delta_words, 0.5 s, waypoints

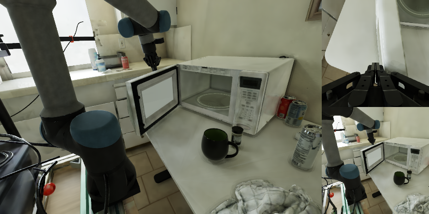R -50 167 880, 14 98 13, 72 -1 -70, 1. Camera 469, -4 42 91, 100 9 0

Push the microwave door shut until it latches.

R right 24 up 1 near 25 tipaway 1 close 1
